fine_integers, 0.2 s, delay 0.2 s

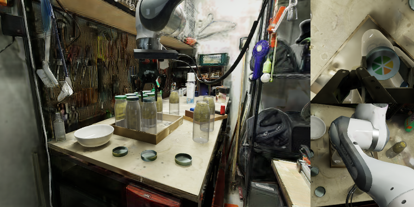R 612 -23 164, 0 0 -100, 79 62 0, 51. Camera 311 492 262, 46 -87 -19, -88 -47 -1
61226,-2333,16418,-13722,-28218,7,5105

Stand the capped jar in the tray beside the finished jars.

61328,-2315,16210,-13743,-28254,-21,1655
